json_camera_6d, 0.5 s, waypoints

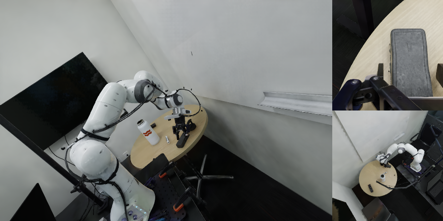R 113 203 1136, 11 99 -13, -70 17 70, 70. Camera 647, -53 -77 -36
{"arm": {"position": [0.113, 0.203, 1.136], "rotation": [-0.707, -0.018, -0.706, -0.699, 0.169, 0.695], "gripper": 0.070}}

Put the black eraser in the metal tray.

{"arm": {"position": [0.115, 0.203, 1.137], "rotation": [-0.707, -0.019, -0.707, -0.700, 0.167, 0.695], "gripper": 0.070}}
